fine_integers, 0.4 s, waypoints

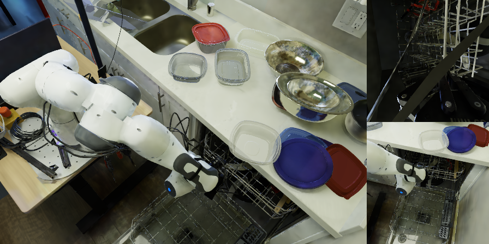R 380 -545 -240, 87 -17 -47, -47 4 -88, 5. Camera -112 -733 812, 42 38 -82, 67 -74 0
38044,-54501,-24018,-14860,17015,-10661,531

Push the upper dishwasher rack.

38410,-54600,-24122,-14698,17063,-10556,0
